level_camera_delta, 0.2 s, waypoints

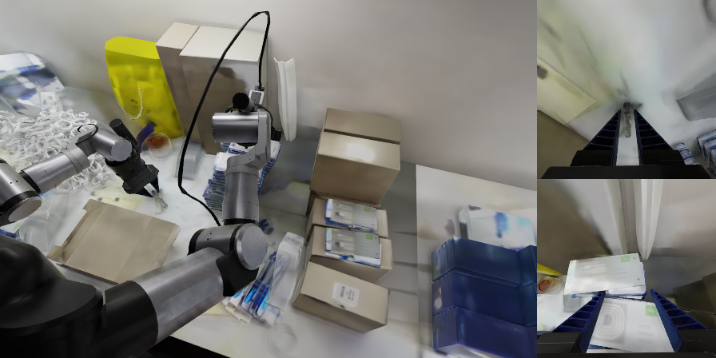R -33 666 643, 7 69 72, 99 7 -16, 85. L -416 903 566, 12 99 6, 71 -13 69, 27. Camera 918, 0 82 57, 100 0 0

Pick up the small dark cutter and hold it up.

R500501499500499500465 L500500500500500500476
